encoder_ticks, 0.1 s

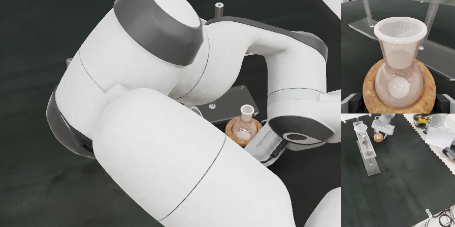R joints 39 61 -65 -141 124 98 -93, 444 -192 54, 60 33 -73, 49 -87 1, 74. Camera -169 261 896, 64 -28 -72, -40 -92 0
2491,2743,1309,449,3454,3168,986,74

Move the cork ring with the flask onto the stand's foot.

2429,2759,1317,501,3442,3161,999,64
